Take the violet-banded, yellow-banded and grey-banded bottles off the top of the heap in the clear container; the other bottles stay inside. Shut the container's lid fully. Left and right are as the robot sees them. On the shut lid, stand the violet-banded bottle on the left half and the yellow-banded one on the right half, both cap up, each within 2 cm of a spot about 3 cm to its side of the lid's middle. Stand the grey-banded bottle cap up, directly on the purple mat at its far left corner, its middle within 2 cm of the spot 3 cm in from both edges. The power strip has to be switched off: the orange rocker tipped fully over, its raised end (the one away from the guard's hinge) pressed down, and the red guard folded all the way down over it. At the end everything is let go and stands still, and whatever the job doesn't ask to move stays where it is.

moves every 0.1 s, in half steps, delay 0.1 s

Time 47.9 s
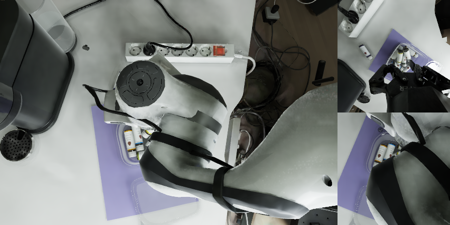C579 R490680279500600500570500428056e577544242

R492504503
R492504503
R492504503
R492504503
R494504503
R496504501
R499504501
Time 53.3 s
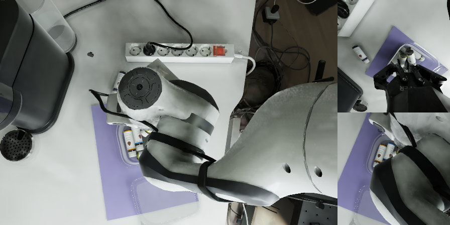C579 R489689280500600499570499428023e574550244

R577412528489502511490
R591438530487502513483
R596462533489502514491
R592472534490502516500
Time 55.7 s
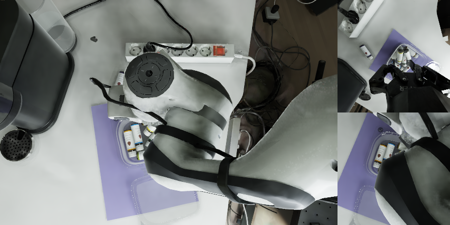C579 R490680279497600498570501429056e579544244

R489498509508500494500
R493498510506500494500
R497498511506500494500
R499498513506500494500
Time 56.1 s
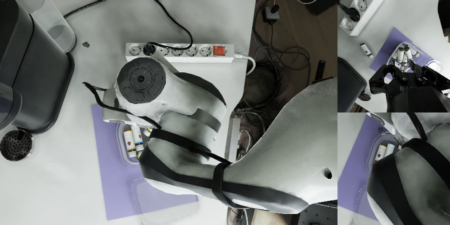C579 R489680279498600499570501429056e578545243

R499498513507500496500
R497498511507500496500
R497498509506500497500
R499498504
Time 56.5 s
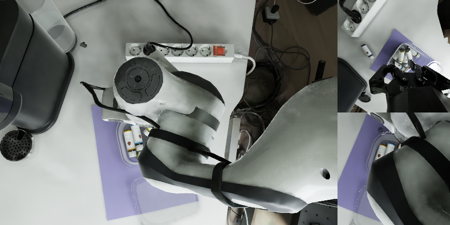C579 R489680280499600500570501429056e577545243

hold
hold
hold
hold
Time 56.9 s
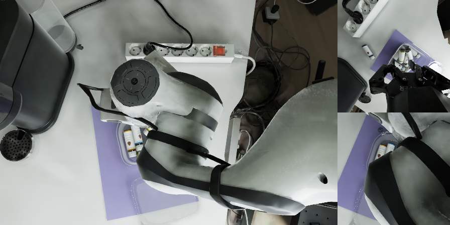C579 R488680280500600502570501429056e577545242

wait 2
R504518496497496500477
R507536493497494500477
R507534493497494500478
R504540496496492501494
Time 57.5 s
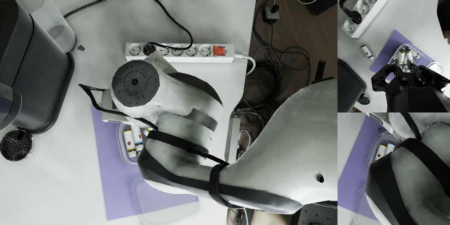C579 R489682280501600501570500429036e576546242

R499538496497492503500
R496536496496492504500
R494526497497494506500
R491522497497494506500
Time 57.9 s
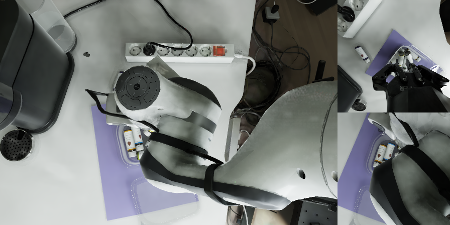C579 R491687280502600501571499430033e574548243

R490520499497496506500
R489518497497496506500
R491522497497496506500
R493526496496496504500
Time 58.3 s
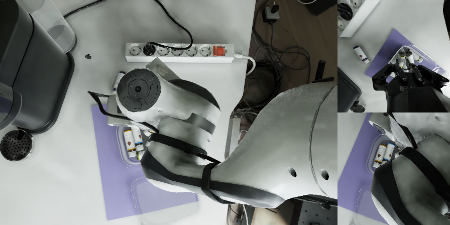C579 R490690280502600501572499430033e573550244

R496528496496496504500
R497524494496496504500
R500520494496496504500
R501516496496496501500
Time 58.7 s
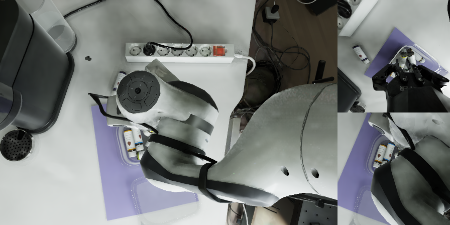C579 R489692280501600501572500430033e572551244

R503512494496496501500
R503512494496496501500
R503510494496496501500
R504510496
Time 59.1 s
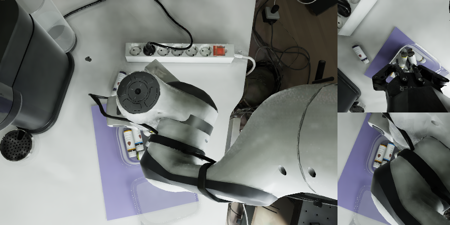C579 R489692280501600501572500431033e572552244

R504508496
R504506499
R506504497
R506504497
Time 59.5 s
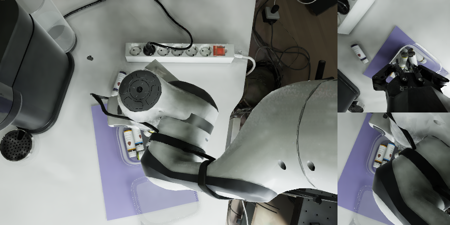C579 R489693280500600500573500432033e572552245

R506504497
R506504497
R506504497
R506504497
R506504497
R506504497
R506504497
R506502497500500500467
R506502497500500500467
R506502497500500500468
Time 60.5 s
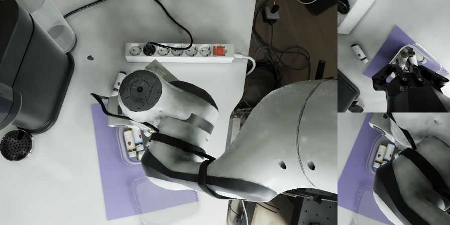C579 R489693280500600500573500432028e572552245

R506500497500502500477
R506498497500502500477
R506498497500502500477
R506498497
R506498497
R506498497
R506498497
R506466497
R506434497
R523400505496506504490
R538366515493512510490
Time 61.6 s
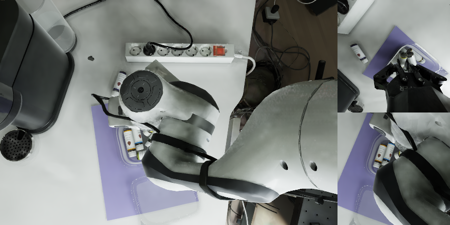C579 R490692280500600500573500432023e573550245

R560364525489516517490
R578376526487518521490
R589396526487518521490
R567424515493514518490
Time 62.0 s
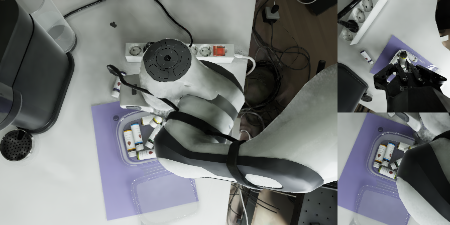C579 R497680285494600495568500427023e582542246

R564446515493512518490
R562462516492514520490
R570472523490516521490
R557472525493514518490
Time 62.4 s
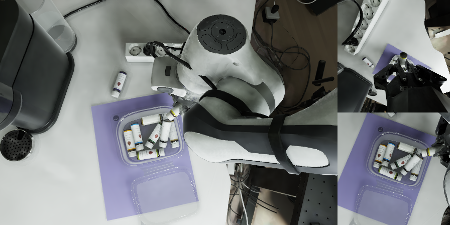C579 R508676288486598490563501422023e592536247

R555484526493514518490
R550494524492516520490
R553508524490516521490
R550524526489516520490
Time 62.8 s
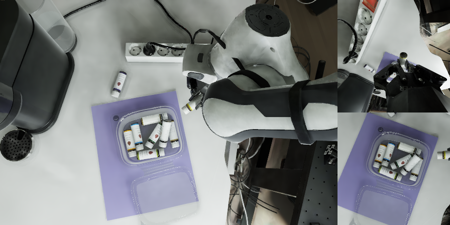C579 R519680292477596485556501417023e596535251

R543536528490516518490
R527540527490514516490
R513540524492512514490
R499524518494510511490
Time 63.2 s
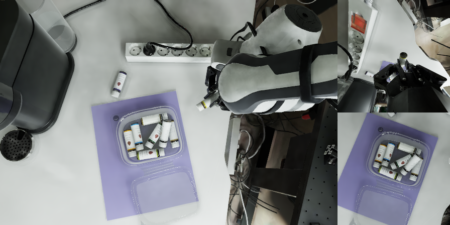C579 R529687295469593481550499413023e599536257

R486518517497506511490
R476510516500504508490
R469506517500504508490
R468504519501504507490
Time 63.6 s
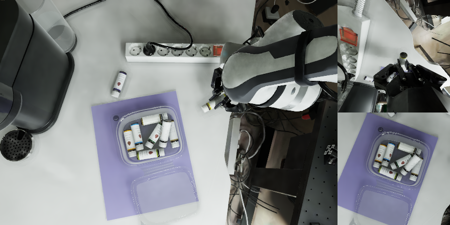C579 R532693295466592479548498412023e599539263

R469502520501504507490
R471502521501504507490
R472502520501504507490
R472502520501504507490
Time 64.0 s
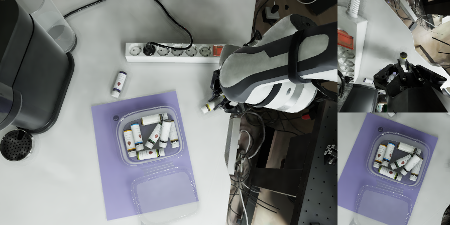C579 R532696295466592479547497412023e598541265

R471498521501502507490
R471492521501502507490
R469490520501502507490
R469488520501502507490
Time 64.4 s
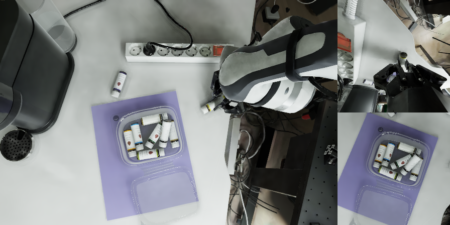C579 R533698295465591479547497412023e598543267

R469488520501502507490
R469488520501502507490
R473490519501502507490
R483492511
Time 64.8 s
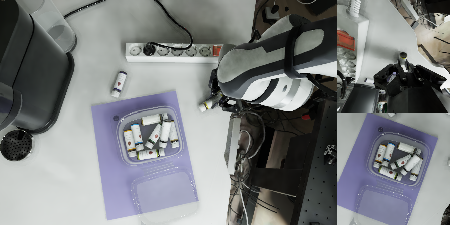C579 R530697297464591479547499412023e598543267

R493494504
R500496500
R503496497
R501496496
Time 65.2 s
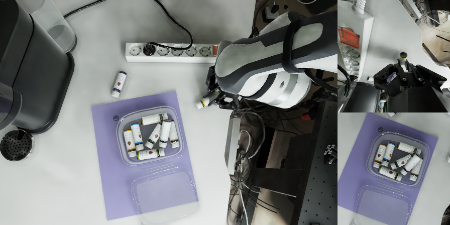C579 R528697298462590480546500411023e598544268

R501496496
R503498497
R503498497
R504498499
R504498499
R504498499
R504498499
R504498499501500499533
R504498499501500499533
R504498499501500499533
R504498499501500499524
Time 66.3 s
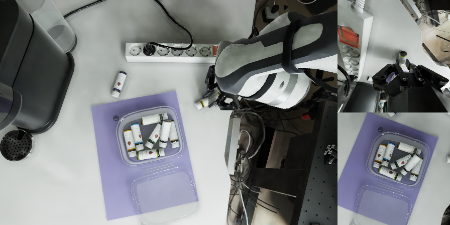C579 R528697298462590480546500411038e598544268

R504498499501500499511
R504496499
R503496500
R501496499
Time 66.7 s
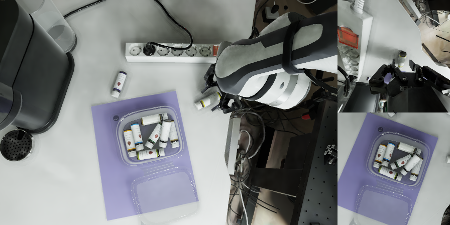C579 R529697298462590480546500411056e598544268

hold
hold
hold
hold
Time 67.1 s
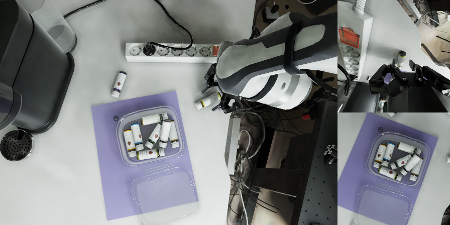C579 R529696298462590480546500411056e598543267

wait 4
R497474500
R496444499501498499500
R483432489511488494500
R474428478520476489500
R466434464528468483500
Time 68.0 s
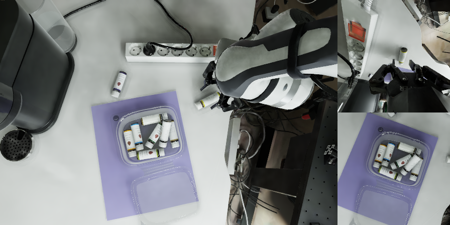C579 R527691298463591483548503412056e598540263

R463446458532464481500
R461454459535462478500
R463462464534460477500
R463468469532460476500
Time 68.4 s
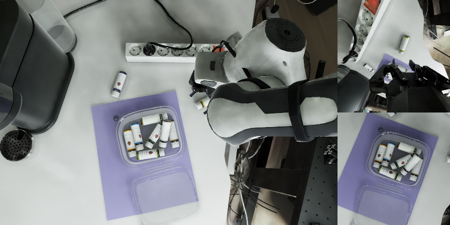C579 R519682292474596492563511423056e596535251

R462472473532460476500
R460478475531460474500
R457484475528460471500
R450490476528460469500
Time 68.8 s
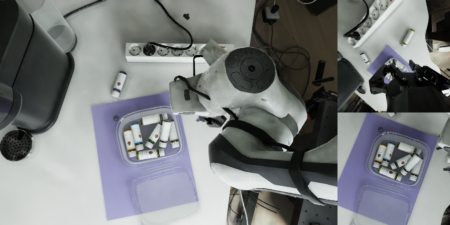C579 R513678285485599504579515440056e593533241

R448494482527460467500
R459502496521472476500
R459510505518474476500
R465520513518476476500
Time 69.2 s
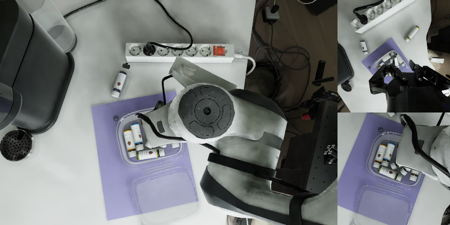C579 R506674278494599512589511456056e590533235

R466522514518478476500
R466524514517482480500
R472528517514486483500
R479532521514488486500
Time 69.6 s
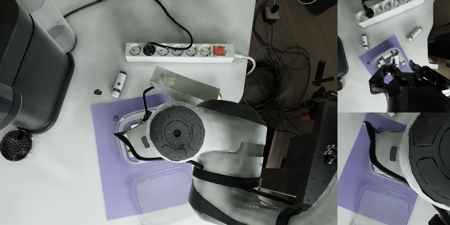C579 R502674276500599517594506466056e587535233

R483534526513490487500
R486534526513492487500
R485534524511492486500
R483532523513492487500
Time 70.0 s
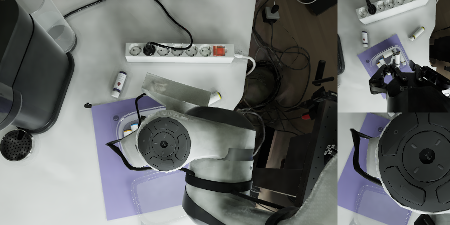C579 R501676275503598520595503470056e584537232

R485528524511494489500
R489524526510496490500
R493520527508496491500
R495516528508498491500
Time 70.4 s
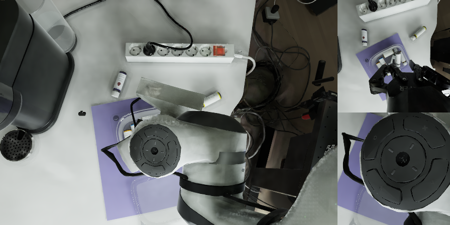C579 R499678274504598521596502472056e581539231

R495514528508498494500
R495514528508498494500
R495516523507498496500
R496514516504498496500
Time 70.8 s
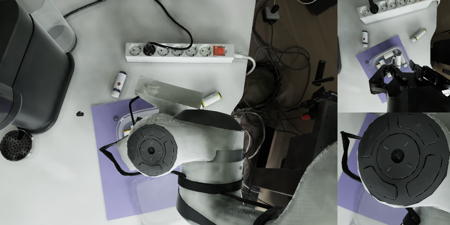C579 R499679276506597523596501472056e580540232

R496510507
hold
hold
R503494497
